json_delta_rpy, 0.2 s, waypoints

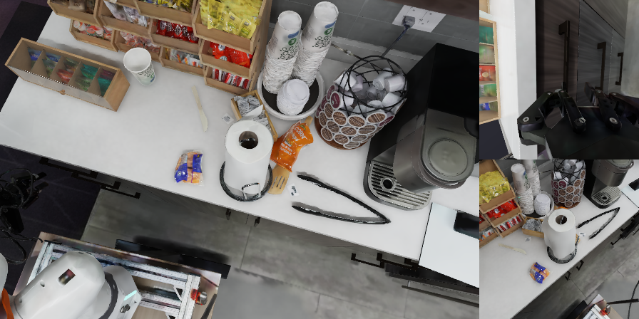R 263 381 116, 73 -29 -62, -65 2 -76, 40. Camera 199 -334 1177, 27 6 -96, 23 -97 0

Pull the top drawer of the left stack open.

{"arm": {"position": {"x": 11.2, "y": 1.4, "z": 0.7}, "rotation": {"roll": 0.0, "pitch": -0.5, "yaw": 0.5}, "grip": 0.45}}
